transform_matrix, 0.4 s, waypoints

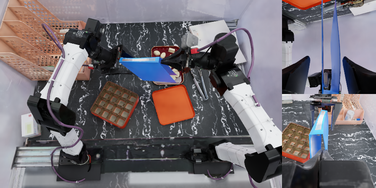R 318 -62 329, 20 97 -12, 97 -18 17, 2. L 343 65 252, -3 -67 -75, 97 -18 13, 61. Camera -10 23 894, 34 0 -94, -1 -100 -1
right matrix: -0.146 0.969 0.201 0.318 0.151 -0.179 0.972 -0.062 0.978 0.173 -0.120 0.329; gripper: 0.002
left matrix: 0.221 0.975 -0.027 0.343 0.724 -0.182 -0.666 0.065 -0.654 0.128 -0.746 0.252; gripper: 0.061

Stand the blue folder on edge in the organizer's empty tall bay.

right gripper: 0.000
left matrix: 0.245 0.970 0.008 0.348 0.719 -0.176 -0.672 0.059 -0.650 0.170 -0.741 0.259; gripper: 0.060
